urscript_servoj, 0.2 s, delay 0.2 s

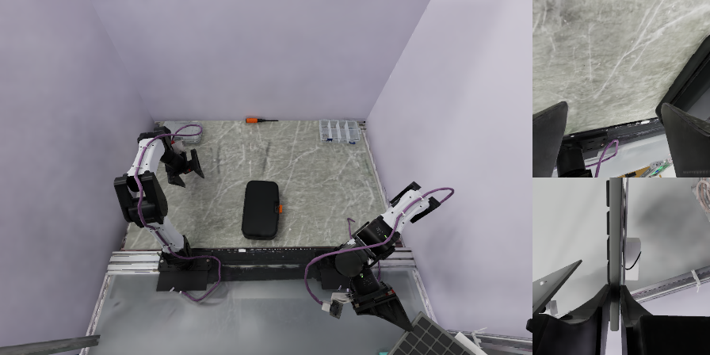R joints 125 39 50 -44 -73 80, -209 -309 339, -92 -35 -16, 27 -30 -91, 9. L joints 10 100 82 -69 21 -7, 303 293 127, 11 -34 -93, 25 -90 36, 88. Camera -187 13 955, 51 -2 -86, -2 -100 2
servoj([2.1802, 0.6839, 0.8799, -0.7761, -1.2768, 1.3979]) # right
rq_move(229) # right
servoj([0.1710, 1.7450, 1.4304, -1.2056, 0.3590, -0.1159]) # left
rq_move(2) # left

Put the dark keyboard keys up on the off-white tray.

servoj([2.2535, 0.6503, 0.8331, -0.6766, -1.1884, 1.4945]) # right
rq_move(255) # right
rq_move(1) # left
